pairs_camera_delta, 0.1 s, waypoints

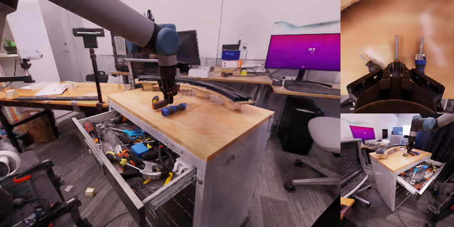R -8 -68 770, 2 88 47, 63 35 -69, 25. Camera 295, -1 -91 -41

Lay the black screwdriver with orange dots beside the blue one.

position x=-1 y=+4 z=+1 rotation rx=-0.4 ry=-0.6 rz=-0.2 grip=+18
